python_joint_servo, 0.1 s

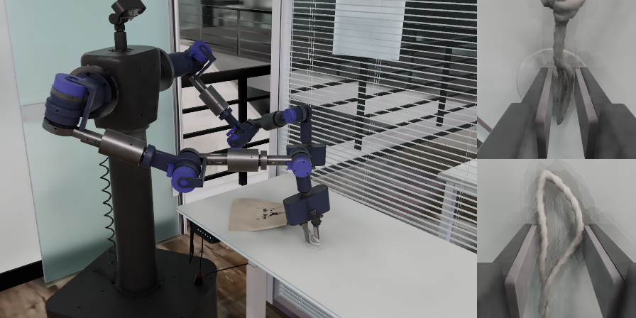R joints 159 -97 -80 -22 -5 80 63, 680 -68 27, 15 14 -98, -69 -69 -20, 27. L joints 48 77 -69 -78 -26 110 36, 561 360 35, 5 0 -100, -94 -33 -4, 13. Camera 977 -1620 878, -32 88 -34, 94 34 0
right.servo_j([2.784, -1.687, -1.391, -0.379, -0.080, 1.390, 1.094])
right.gripper.move(0.027)
left.servo_j([0.845, 1.349, -1.200, -1.364, -0.445, 1.922, 0.624])
left.gripper.move(0.013)

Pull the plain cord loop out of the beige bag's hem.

right.servo_j([2.788, -1.682, -1.389, -0.371, -0.078, 1.387, 1.086])
right.gripper.move(0.000)
left.servo_j([0.843, 1.341, -1.202, -1.359, -0.454, 1.921, 0.639])
left.gripper.move(0.000)
